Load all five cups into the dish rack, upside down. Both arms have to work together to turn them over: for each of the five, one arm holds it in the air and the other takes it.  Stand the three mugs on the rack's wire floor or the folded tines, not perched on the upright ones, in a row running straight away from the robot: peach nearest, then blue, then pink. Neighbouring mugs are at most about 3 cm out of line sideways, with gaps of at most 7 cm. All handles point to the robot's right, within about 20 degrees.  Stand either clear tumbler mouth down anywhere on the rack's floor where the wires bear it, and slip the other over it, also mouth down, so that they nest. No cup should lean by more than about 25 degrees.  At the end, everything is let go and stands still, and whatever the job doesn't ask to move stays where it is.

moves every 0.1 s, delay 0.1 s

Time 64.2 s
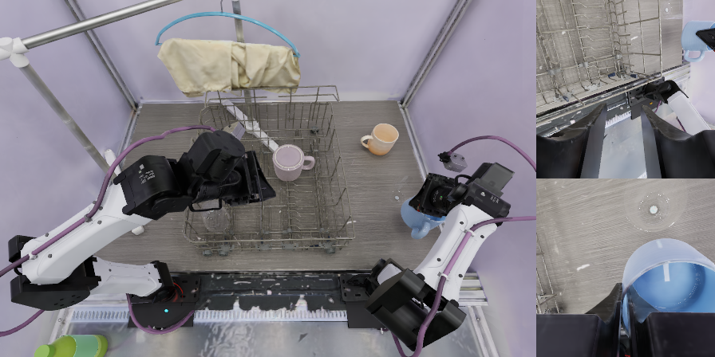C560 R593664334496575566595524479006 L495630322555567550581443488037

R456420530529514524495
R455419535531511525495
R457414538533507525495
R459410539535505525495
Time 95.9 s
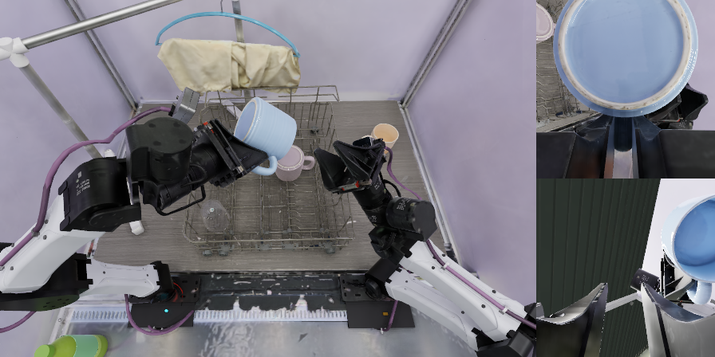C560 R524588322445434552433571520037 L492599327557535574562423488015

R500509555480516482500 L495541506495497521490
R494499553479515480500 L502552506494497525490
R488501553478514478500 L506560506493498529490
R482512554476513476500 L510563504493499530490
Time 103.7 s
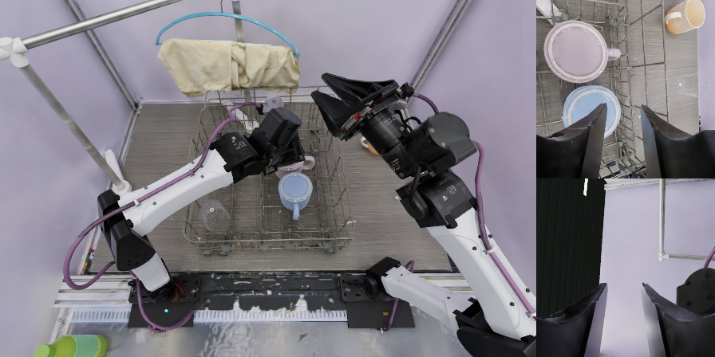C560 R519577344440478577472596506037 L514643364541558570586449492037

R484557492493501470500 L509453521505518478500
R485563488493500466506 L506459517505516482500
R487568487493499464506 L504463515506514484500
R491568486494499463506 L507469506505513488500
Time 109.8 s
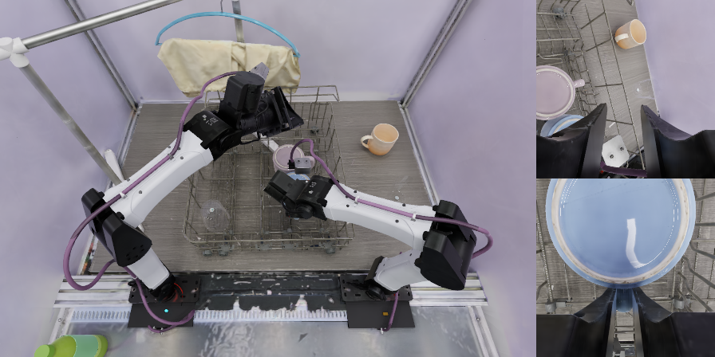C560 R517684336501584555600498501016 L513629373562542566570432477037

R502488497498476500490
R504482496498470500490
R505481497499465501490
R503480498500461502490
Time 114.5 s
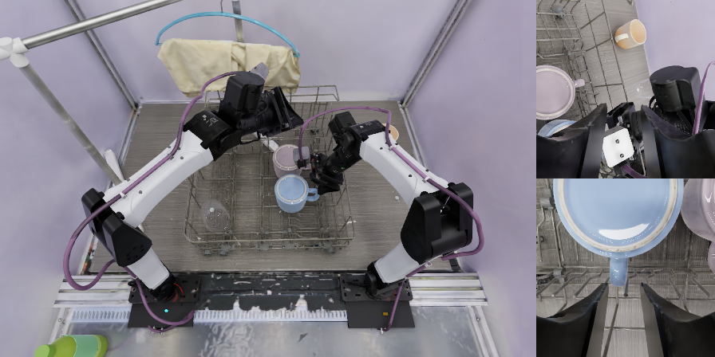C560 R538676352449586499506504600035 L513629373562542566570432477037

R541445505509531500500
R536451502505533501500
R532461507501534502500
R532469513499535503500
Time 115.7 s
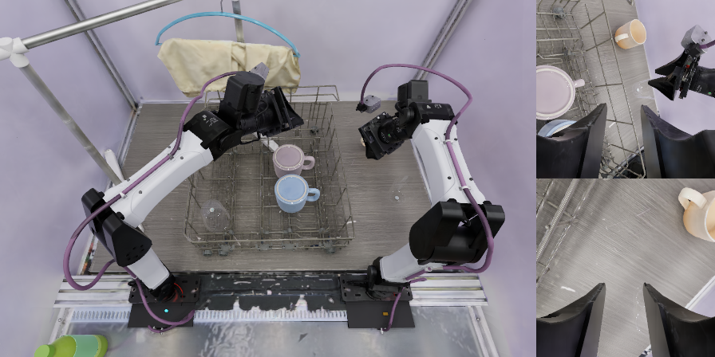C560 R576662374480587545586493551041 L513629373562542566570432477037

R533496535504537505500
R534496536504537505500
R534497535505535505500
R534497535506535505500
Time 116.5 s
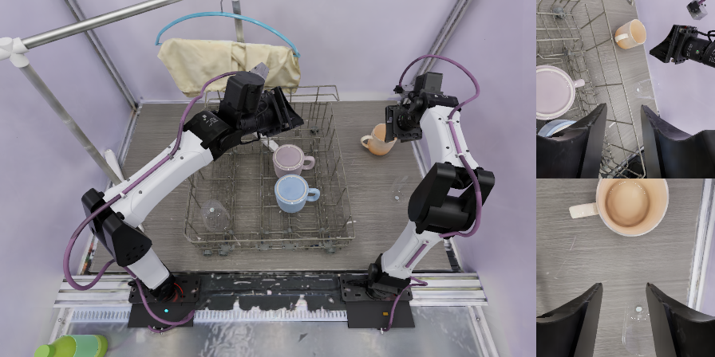C560 R599671391509586550600495492047 L513629373562542566570432477037

R521494524508523504500
R519494521507521503500
R515494518507517503500
R512492517506514503500
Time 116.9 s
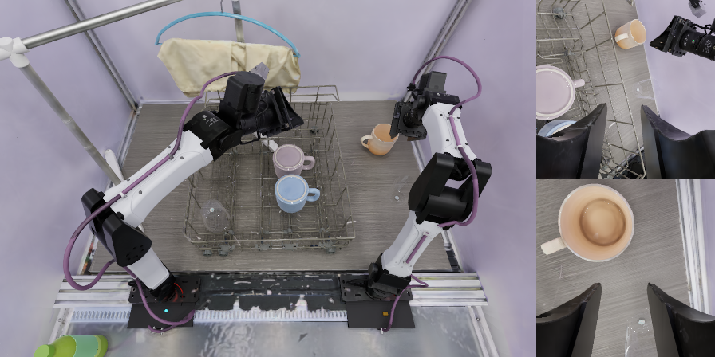C560 R606675396517585549596496473049 L513629373562542566570432477037

R505489513506510502500
R501486510505507502500
R497484507505505502500
R496484507505503502500
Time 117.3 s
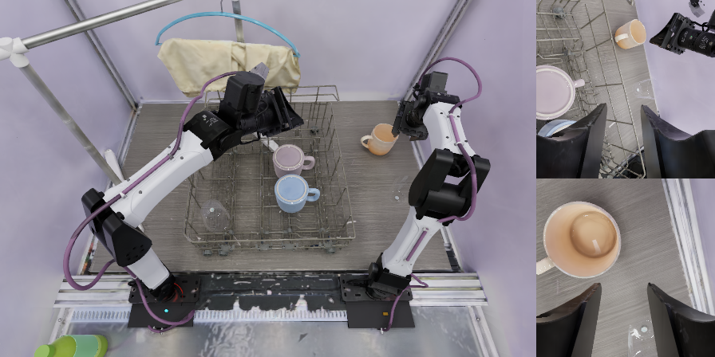C560 R609676398520585549594497466049 L513629373562542566570432477037

R495485506505503502500
R495485506505502502500
R495486505504502501500
R496488504503501501500
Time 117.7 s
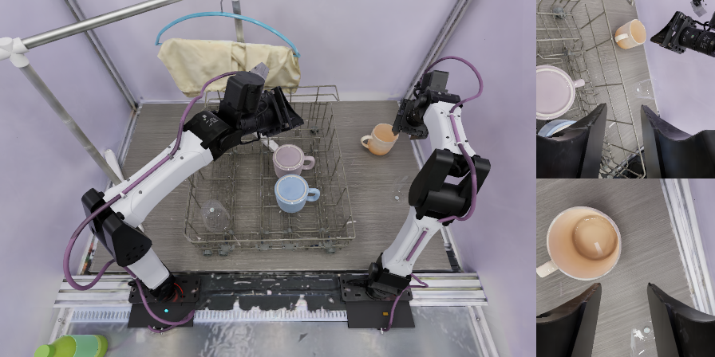C560 R609675399521584550593498464049 L513629373562542566570432477037

R495492502
R496496499
R496499497
R497500496
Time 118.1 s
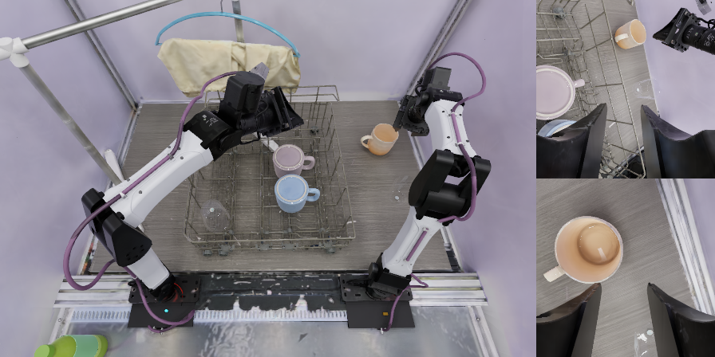C560 R609673400521583552593500463049 L513629373562542566570432477037

R497500497
R498499497
R498499498
R498499498
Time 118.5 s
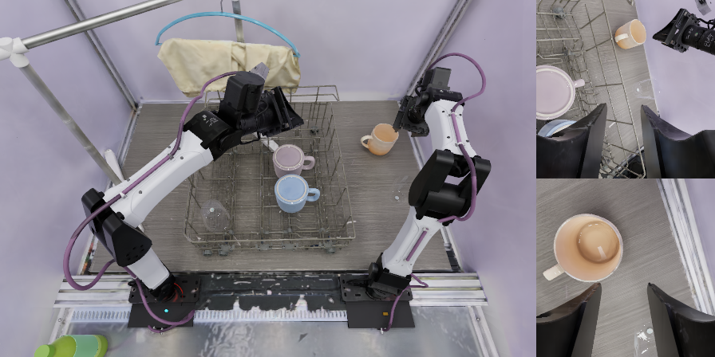C560 R609673399521583551593499463049 L513629373562542566570432477037

R498498499
R499498500
R499498499
hold
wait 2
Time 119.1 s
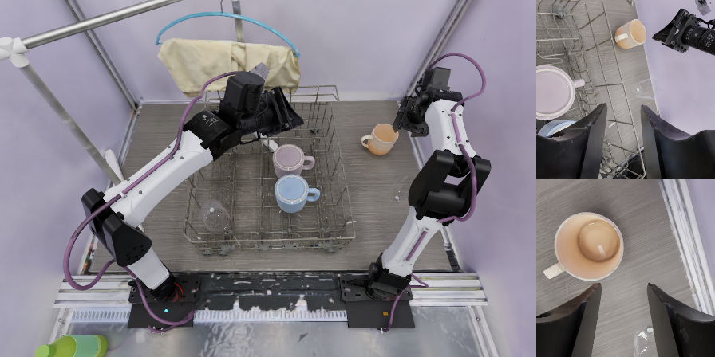C560 R608672399521583551593500463049 L513629373562542566570432477037

hold
R500503500
R500504500
R500503500
R503511506499506501500
R505518511500513502500
R507525518500516503500
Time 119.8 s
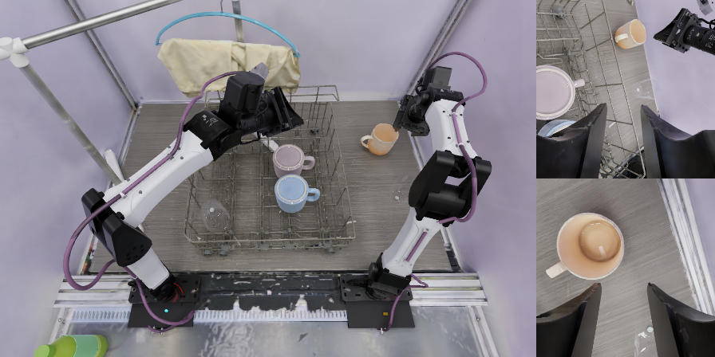C560 R608672399521583552592501461049 L513629373562542566570432477037

R509532525500518503500
R511539527501513501500
R512540526502509500500
R512536521503505499500
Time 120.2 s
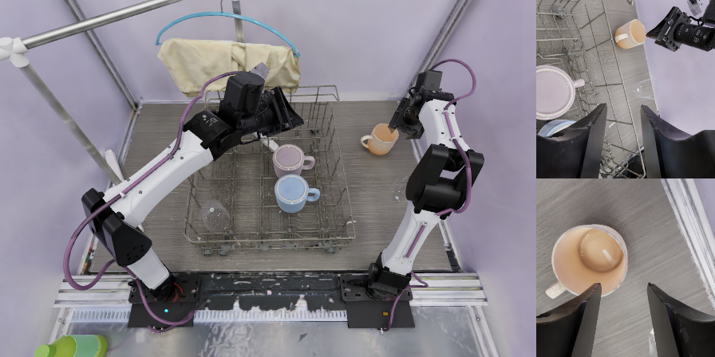C560 R609681404524585548588503452049 L513629373562542566570432477037

R511538516502504499500
R509540510499504499500
R508540506497504500500
R507531505497504500500
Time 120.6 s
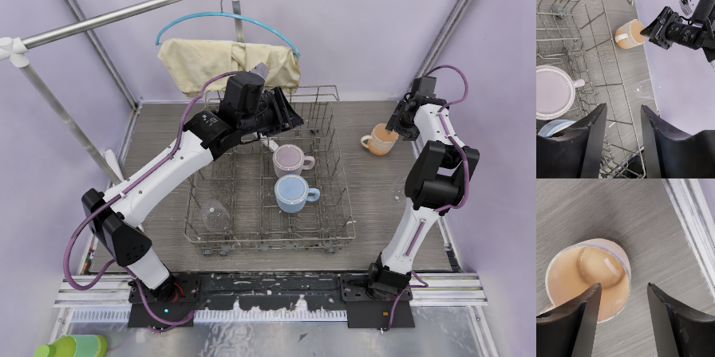C560 R609688407524584549587503452049 L513629373562542566570432477037

R508523504498504499500
R507518504499504499500
R507516503499504499500
R507516502499504499500
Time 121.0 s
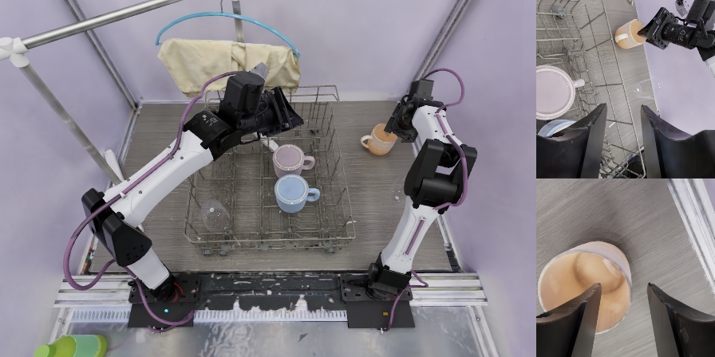C560 R609689407524584549587503452049 L513629373562542566570432477037

R507517501498504499500
R506517501498503500460
R504513501498502500460
R502506500499501500462
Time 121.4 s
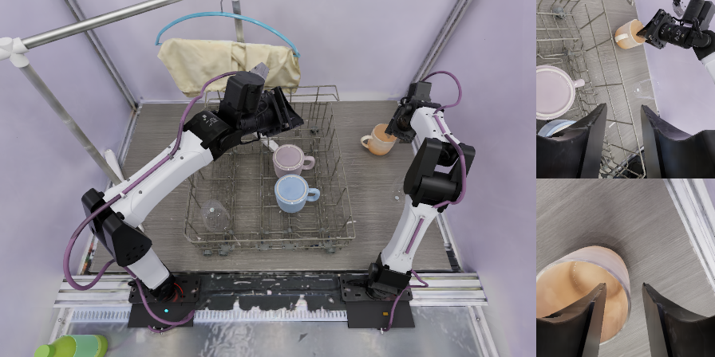C560 R610694408526585546586502449010 L513629373562542566570432477037

R501498501501500500490
R500496502501500500495
R500496502501500500495
R499497500500500501495
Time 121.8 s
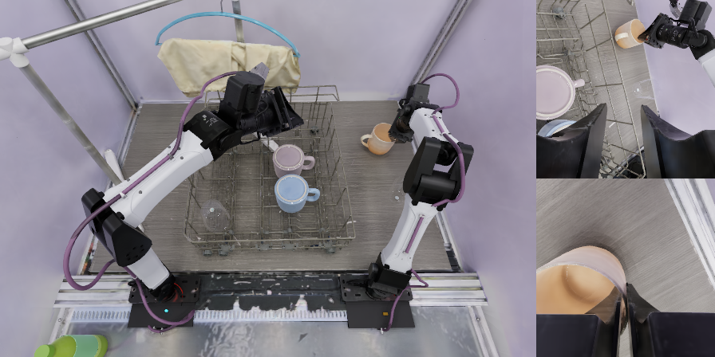C560 R611695407526585546586501449006 L513629373562542566570432477037

R498498497499500501495
R496486496498499502495
R494473494498499503495
R487457492501499511495
R482442494506499517495
R473429489511500526495 L502497500501501498500
R468419480514501533495 L504494500502501497500
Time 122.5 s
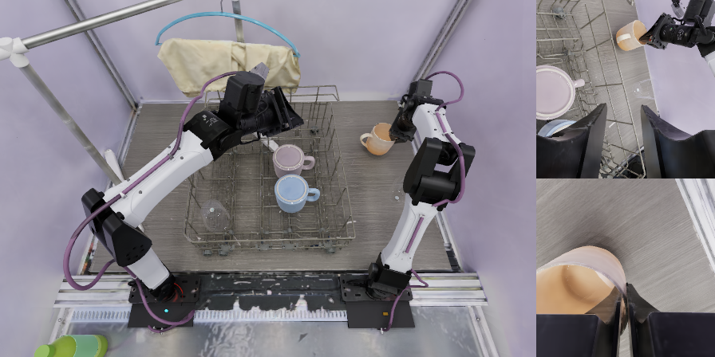C560 R607690405517589542585508449006 L513629373562542566570432477037

R462409469515501536495 L510491502504506491500
R457402465516501538495 L516489504506510486500
R450404462516500539495 L520494505508514481500
R445414458513498540495 L519498505509517478500
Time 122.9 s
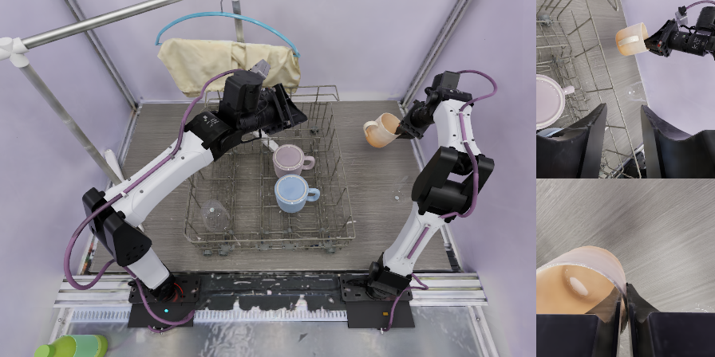C560 R601669396493585552576538447006 L517627374570533564562427470037

R441428457509496542495 L518503503510519476514
R441436458507495543495 L516502501511520475514
R439444464504493543495 L515504499511520477525
R438449467503492542495 L515509498510520479516
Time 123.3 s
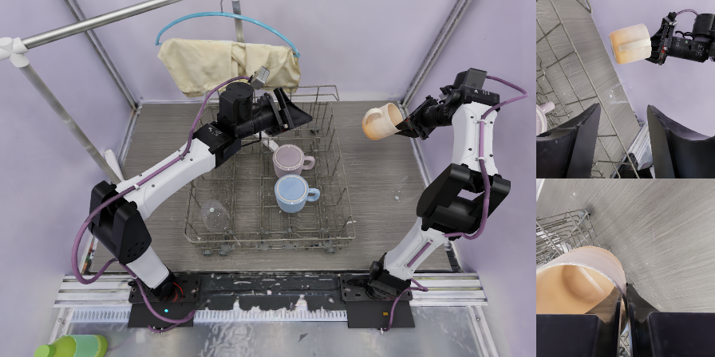C560 R589655386467576556559563449006 L520630377583513554541419457054

R437457474502490541495 L515513495509518482526
R436463478500489541495 L514515494508517484516
R438470483499488539495 L516516493507515486520
R440473487498487537495 L517515493507513488509
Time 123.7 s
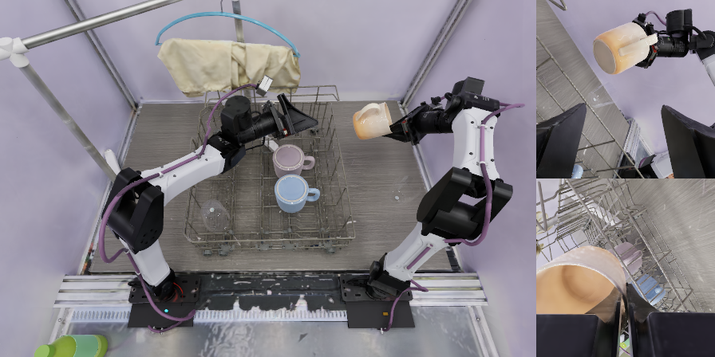C560 R577652382444565551540575448006 L525636377591496541521418447082

R443477490497487535495 L517520494504511491507
R449480493497488533495 L517525495502509494500
R456485495496489531495 L513521494500507497500
R462488495495490529495 L508514494500505498500
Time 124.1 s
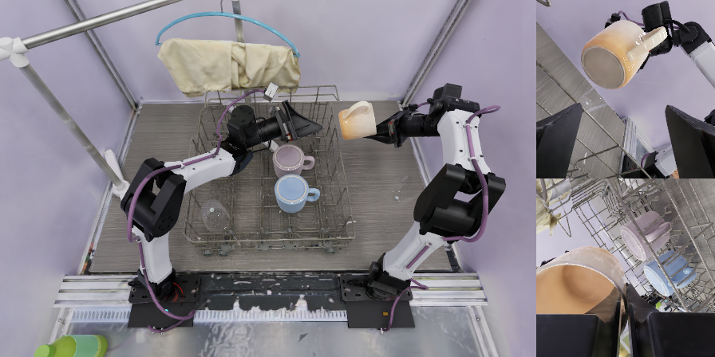C560 R563653380427554542528579446006 L529642378593488535511419443088

R467487495496491526495 L504505493500503499500
R470486495497492524495 L503500493
R477482494499493520495 L502503494
R483479495500495517495 L502504494
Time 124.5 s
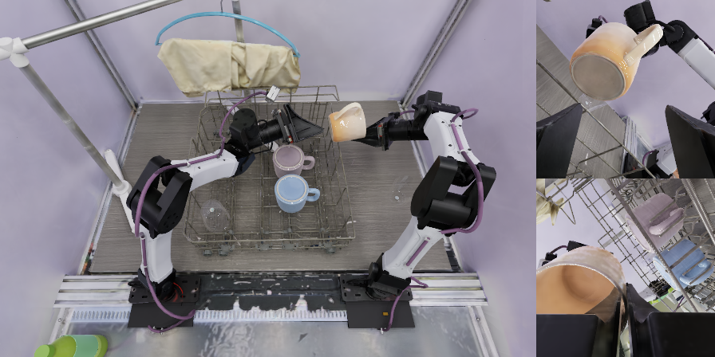C560 R557657380419548535521579442006 L530642378593487533509419442088

R488476495502496515495 L502505495
R490475494502497514495 L501505497
R490476494502497514495 L500505498
R490476494502496514495 L499505499
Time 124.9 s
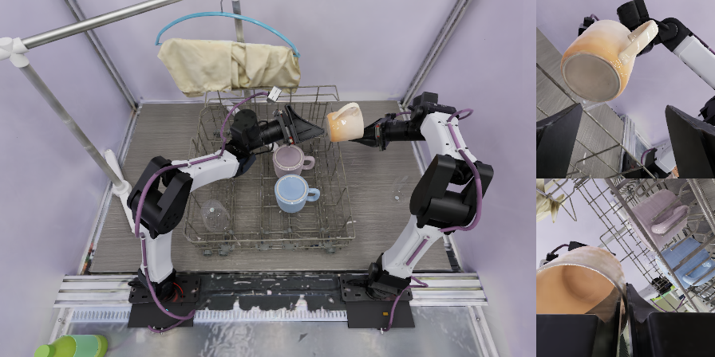C560 R556656381418546534520579442006 L531642376594487532508419442088

R491477494502496513495 L499503500
R492480494502497511495
R494483495502497509495
R495486497502498507495
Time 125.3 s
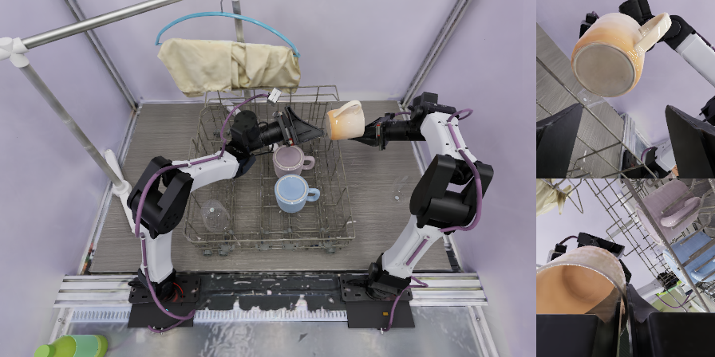C560 R555653380415540533516580443006 L530643376594487532509419443088

R496489497501498505495
R498492499502499503495
R499495500
R500497501
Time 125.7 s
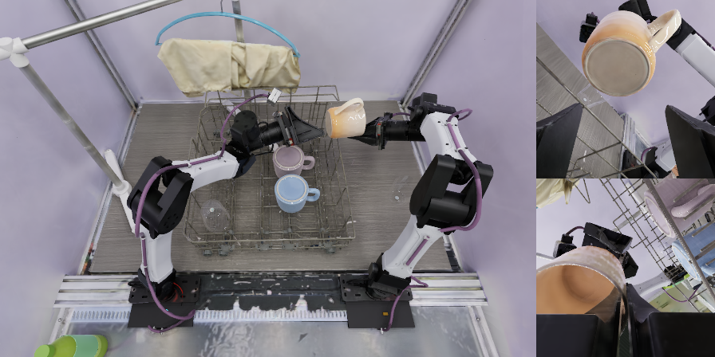C560 R554651379412535532512581443006 L530643376594487532509419443088

hold
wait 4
L504500502498504499500
L508500504496507499500
L511500509495508499500
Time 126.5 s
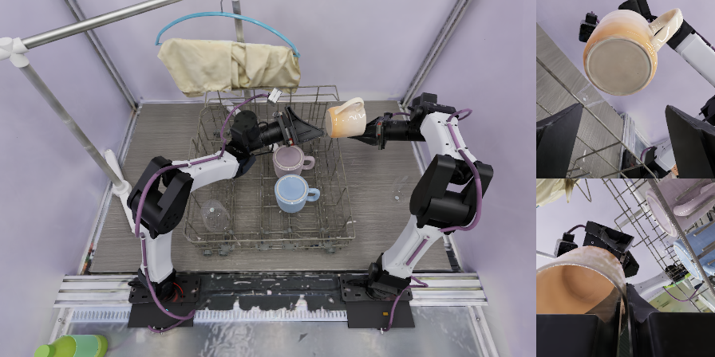C560 R554651379412535532512581443006 L531643376595487530507418443088

L513501514495508499500
L515503515495505500500
L516504515496502501500
L518502514
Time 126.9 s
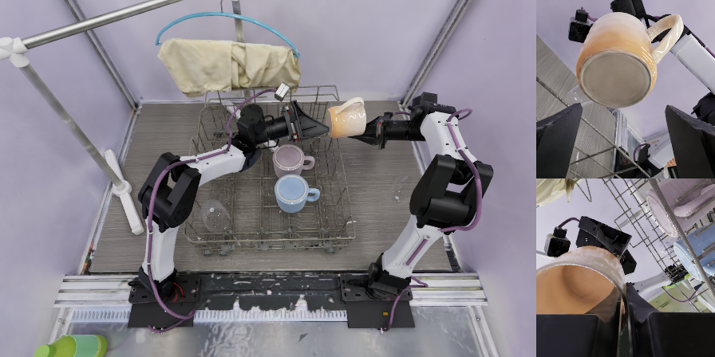C560 R554651379412535532512582443006 L536642379596487524502416445088

L520501511
L523501510
L524503509
L523503509499499500500
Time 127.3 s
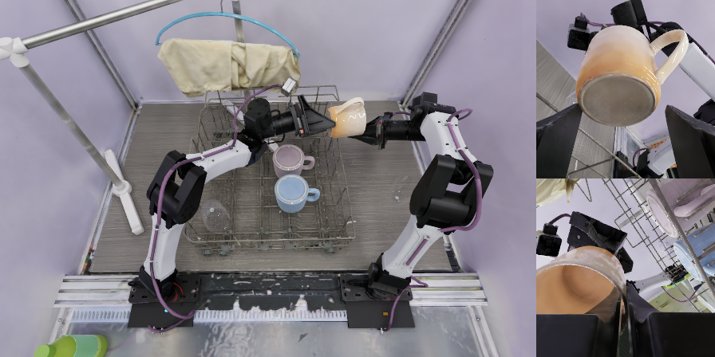C560 R554651379412535532512582444006 L541641381596487524502416446088

L521499507
L514499507
L508500507
R501502500 L504501506
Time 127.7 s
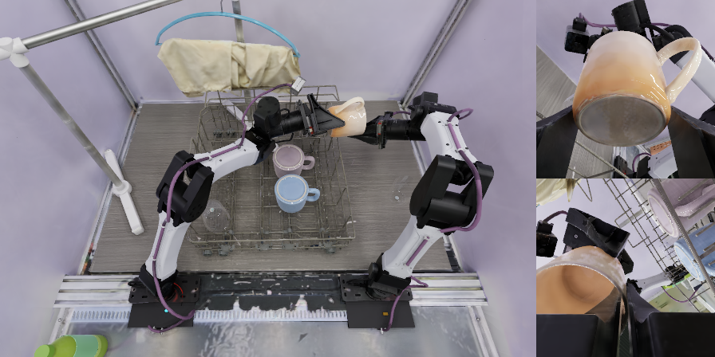C560 R554650379412535532512582444006 L545641382597487523502416446088

R501502500 L503501506
R501502500 L503501506
L503501506
L502501505501499500460
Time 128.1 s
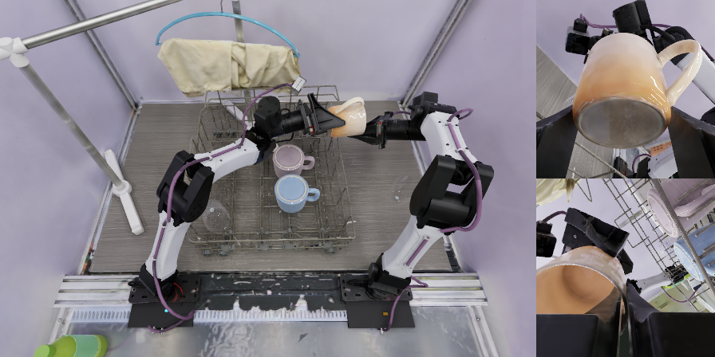C560 R554650379412535533512582444006 L546641382596487524502416446088

L501501503501500500460
L501500501501500500460
L500501501501500500460
L500501501501500500460
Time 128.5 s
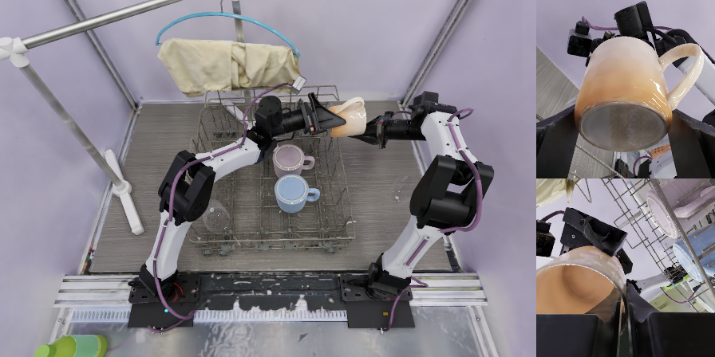C560 R554650379413536533512582444006 L546641383596487524502416446085

hold
hold
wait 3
R499501499499500500531
R499501499499500500531
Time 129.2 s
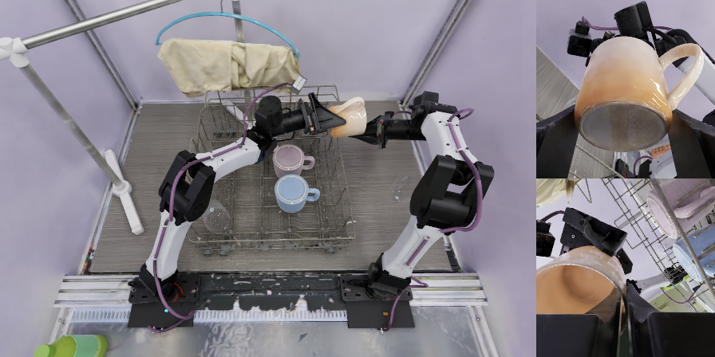C560 R554650379413536533512582444008 L546641383596487524502416446085

R499501498499499500527
R500502496 L499490498
R506500494 L498483496502500497490
R512499493497499500500 L498484496502500497490
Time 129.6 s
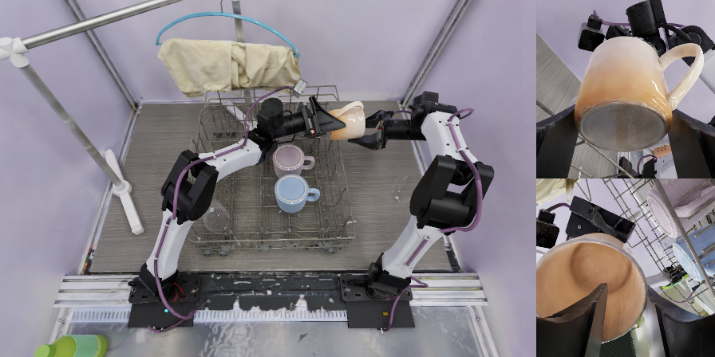C560 R554650379412535532513583445036 L547646384597490524504415447085

R519498494497499500500 L497484497502500497490
R523499495496500501500 L497487499
R528503496495501502500 L498492498
R529506496494501502500 L498494498
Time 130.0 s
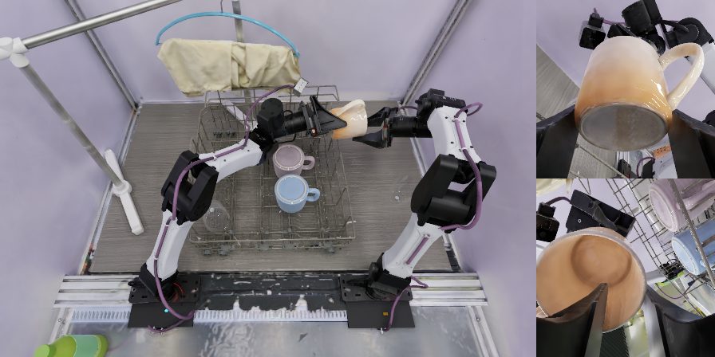C560 R558646377412535532515584448036 L547643383596487524502416446085

R530509500494501501500 L498494498
R530513504495500500500 L497491497
R528519500500501495500 L498494498501500500490
R526524495504501490500 L498496500501500501490
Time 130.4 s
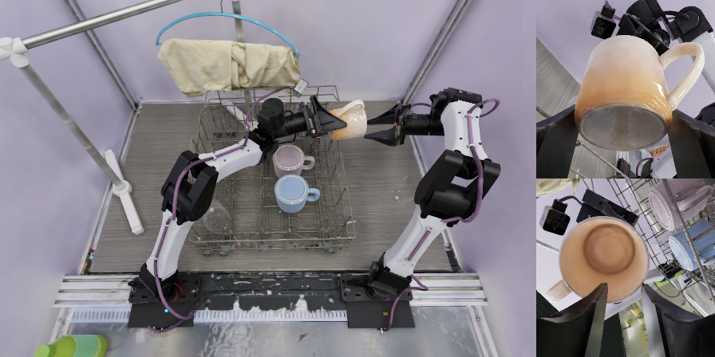C560 R566645379413535534516586451036 L547644383596489525504415448085

R526528485509501484500 L493499491498498508490
R527530479513501478500 L489503482496496515490
R531528474517501473500 L477501464495493523490
R534526473520501470500 L470495450496492528490
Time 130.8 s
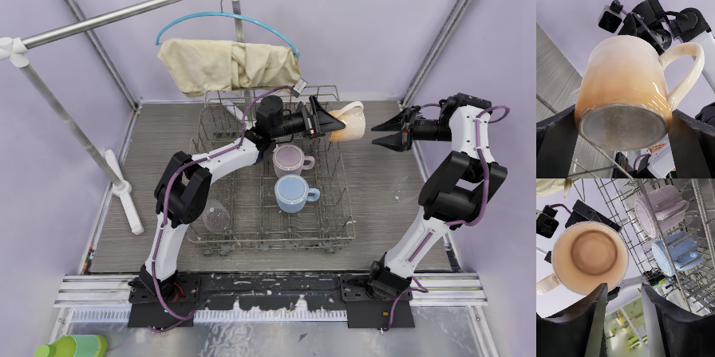C560 R572649374418541539526589462036 L543643379596501527514414452085

R536528475521501469500 L462496436497492532490
R536532476520501468500 L458502429497493534490
R537534477519502468500 L454519429496494538490
R538534478518502468500 L452536434494495542490
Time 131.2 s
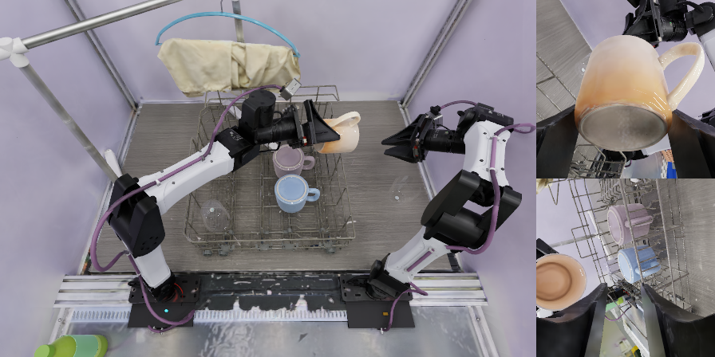C560 R579652366430549552548586483036 L531630356592522533537420452085

R539532479518502467511 L456550443493496545490
R540531480518502467511 L458556448492497546490
R540532480518502466516 L463551455494499545490
R541531480517503466508 L465540459496501542490
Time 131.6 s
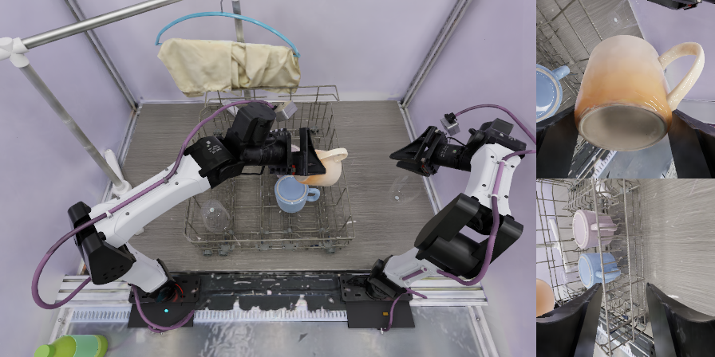C560 R587656358445554564569572499049 L520639337576556532565437457085

R542532481517503466513 L470531466497503539490
R543531483517503466508 L475531473497503537490
R543532484516503467513 L483538481496504536490
R542533485515502467508 L488547486495504536490
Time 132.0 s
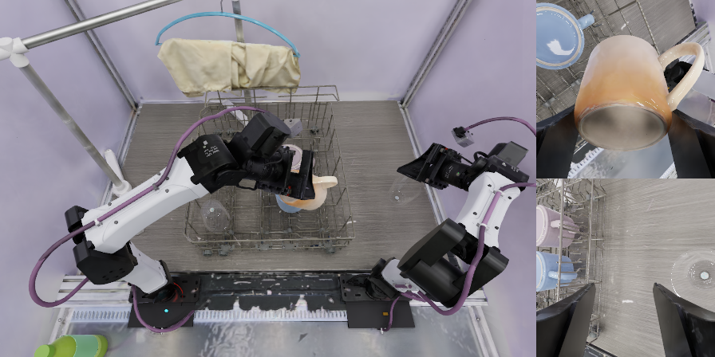C560 R595661351462552576587549510063 L513639326559575530577457454085

R540534486514502469513 L491549491494504535490
R537535487513501470508 L493545493495503532490
R533537490512499473513 L495539495496503528490
R529537492512497475508 L495536496496503526490
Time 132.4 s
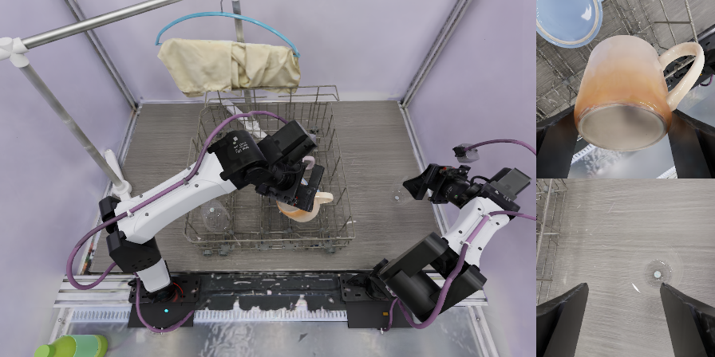C560 R603669346476549584596522515077 L513647324540588525584475453085

R524540494511496479511 L497533497496503522490
R519544495509495482506 L500531499497503519490
R512545494506496489505 L498528499497502516490
R506546494503497495500 L497524499498502513490
